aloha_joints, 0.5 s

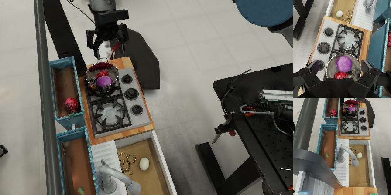R joints -230 -34 52 -91 -71 -161, 648 -436 321, 7 43 -90, 94 27 20, 84. Camera 671 174 952, -14 -53 -84, -97 25 0
[-4.012, -0.588, 0.915, -1.593, -1.239, -2.816, 0.99]

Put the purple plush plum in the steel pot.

done
